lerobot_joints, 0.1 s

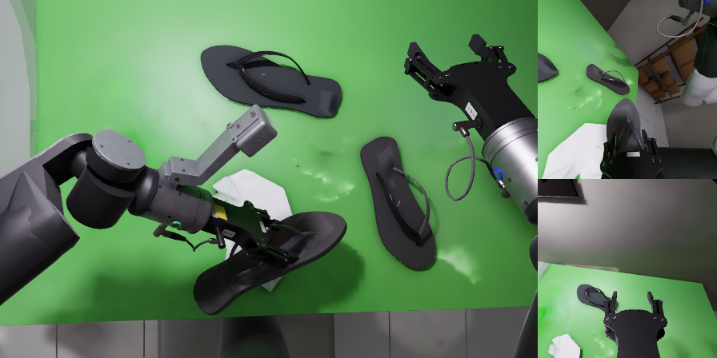R joints -9 12 4 -126 10 62 6, 461 -219 242, 79 13 -60, 14 -99 -3, 70. L joints -30 39 69 -92 -57 44 -42, 226 -36 107, -35 -78 -52, -65 -19 73, 60. Camera 302 32 689, 2 -9 -100, -1 -100 9
{"right_j1.pos": -9.3, "right_j2.pos": 11.8, "right_j3.pos": 3.5, "right_j4.pos": -125.6, "right_j5.pos": 10.2, "right_j6.pos": 62.1, "right_j7.pos": 5.7, "right_grip.pos": 100, "left_j1.pos": -29.5, "left_j2.pos": 39.3, "left_j3.pos": 68.7, "left_j4.pos": -91.9, "left_j5.pos": -57.1, "left_j6.pos": 44.2, "left_j7.pos": -41.7, "left_grip.pos": 85}

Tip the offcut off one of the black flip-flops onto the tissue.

{"right_j1.pos": -9.3, "right_j2.pos": 11.8, "right_j3.pos": 3.5, "right_j4.pos": -125.6, "right_j5.pos": 10.2, "right_j6.pos": 62.1, "right_j7.pos": 5.7, "right_grip.pos": 99, "left_j1.pos": -29.4, "left_j2.pos": 40.2, "left_j3.pos": 68.3, "left_j4.pos": -93.2, "left_j5.pos": -57.3, "left_j6.pos": 44.6, "left_j7.pos": -40.4, "left_grip.pos": 27}
